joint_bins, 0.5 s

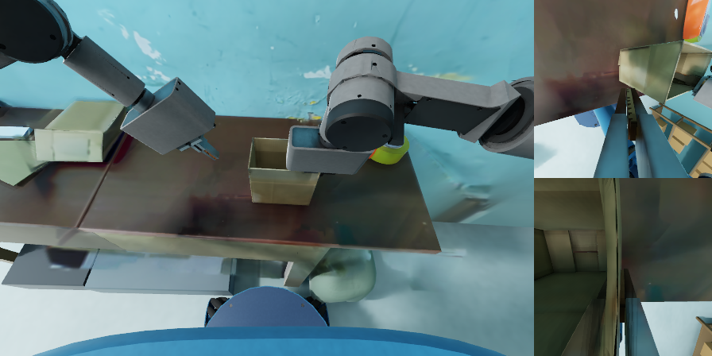R joints 20 89 -78 -91 -91 -99, 431 -109 112, 16 -1 -99, -8 -100 0, 2. L joints -27 63 -83 -121 72 -55, 450 110 170, 0 -53 -85, -1 -85 53, 0. Base. Head 0 57. Camera 148 0 545, 54 0 -84, -1 -100 0

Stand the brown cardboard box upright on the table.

127 122 123 125 130 117 0 128 128 128 128 128 128 0 128 128 128 128 128
